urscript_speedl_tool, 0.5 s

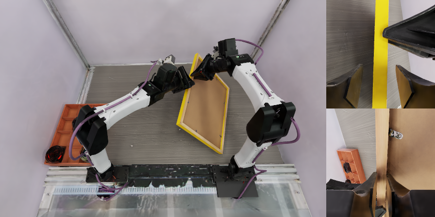R 138 612 539, -55 67 50, 69 70 -18, 14. L 101 618 489, 59 44 67, 70 -69 -17, 52. Camera 859, -2 87 50, 100 2 0

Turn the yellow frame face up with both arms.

speedl(in_tool([-0.002, 0.002, 0.000, -0.01, -0.01, 0.00]), a=5) # right
rq_move(254) # right
speedl(in_tool([-0.023, 0.000, 0.017, 0.00, -0.01, 0.01]), a=5) # left
rq_move(119) # left
